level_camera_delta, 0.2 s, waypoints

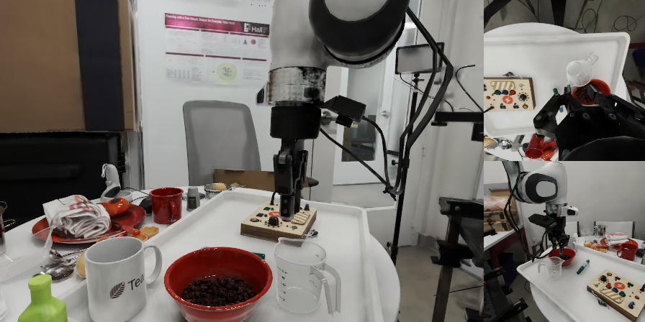R 80 159 440, -1 100 -8, -39 -8 -92, 42. Camera 310, 0 18 98, 100 -2 0

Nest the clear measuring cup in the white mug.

R523497508501507503501
